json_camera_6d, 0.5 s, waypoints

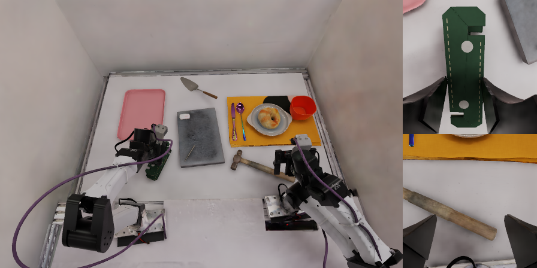R 345 110 885, 1 -39 92, 100 -7 -4, 92. L -192 96 954, 19 -5 98, 94 29 -17, 48. Camera 954, -2 -49 -87
{"right": {"position": [0.345, 0.110, 0.885], "rotation": [-0.075, -0.920, -0.384, 0.997, -0.067, -0.035], "gripper": 0.092}, "left": {"position": [-0.192, 0.096, 0.954], "rotation": [0.274, -0.956, -0.105, 0.942, 0.288, -0.170], "gripper": 0.048}}

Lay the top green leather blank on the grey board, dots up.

{"right": {"position": [0.345, 0.110, 0.885], "rotation": [-0.075, -0.920, -0.384, 0.997, -0.066, -0.035], "gripper": 0.092}, "left": {"position": [-0.096, 0.022, 0.970], "rotation": [0.658, -0.709, -0.254, 0.610, 0.700, -0.373], "gripper": 0.033}}
